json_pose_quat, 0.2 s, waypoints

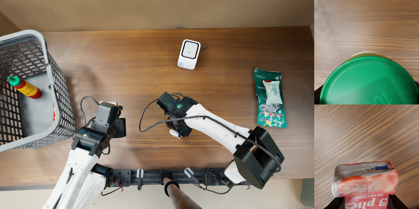R 197 -56 79, -4 -3 -100, -55 -83 5, 41. L 201 209 146, 38 2 -92, 3 -100 -1, 67. Camera 37 37 912, 31 0 -95, -1 -100 0
{"right": {"position": [0.197, -0.056, 0.079], "rotation": [0.021, 0.957, -0.288, -0.016], "gripper": 0.041}, "left": {"position": [0.201, 0.209, 0.146], "rotation": [0.007, -0.981, -0.012, -0.195], "gripper": 0.067}}

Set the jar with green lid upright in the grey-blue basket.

{"right": {"position": [0.203, -0.051, 0.093], "rotation": [0.005, 0.957, -0.291, -0.004], "gripper": 0.037}, "left": {"position": [0.203, 0.208, 0.150], "rotation": [0.002, -0.980, -0.015, -0.199], "gripper": 0.062}}
